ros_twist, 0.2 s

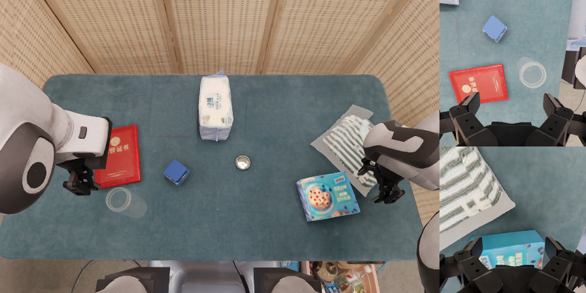R 329 -494 88, -23 10 -97, -96 -17 21, 85. L 326 249 309, 0 -1 -100, -100 -1 0, 85. Camera 157 -23 868, 36 -1 -93, 0 -100 1

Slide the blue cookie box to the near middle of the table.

right_twist: {linear: {x: -0.002, y: 0.002, z: -0.016}, angular: {x: 0.00, y: 0.00, z: 0.00}}
right_gripper: {position: 0.085}
left_twist: {linear: {x: 0.000, y: 0.000, z: 0.000}, angular: {x: 0.00, y: 0.00, z: 0.00}}
left_gripper: {position: 0.085}
